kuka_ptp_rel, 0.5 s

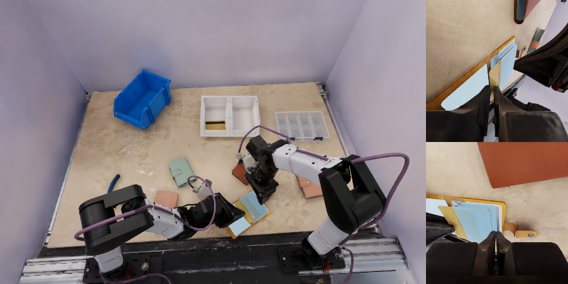R joints 26 96 54 -49 -11 -3, 193 -173 25, -11 16 -98, 49 -85 -20, 0. L joints -68 106 33 37 -8 -95, 151 -94 20, 43 -69 -58, 31 -49 81, 4. Camera -90 3 864, 54 -2 -84, -5 -100 -1

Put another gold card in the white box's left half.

L: PTP_REL {A1 0.10, A2 -0.57, A3 -0.93, A4 0.36, A5 0.09, A6 0.06}
L: GRIP(0.0)
